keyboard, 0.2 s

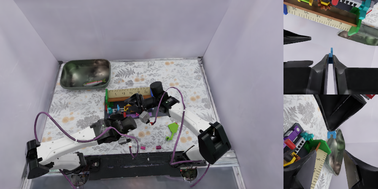R -65 743 341, -94 25 -23, -31 -90 31, 55. L -113 746 302, 5 77 64, -94 25 -24, 7. Camera 966, 1 88 48, 100 -1 0

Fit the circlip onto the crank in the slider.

L> x7
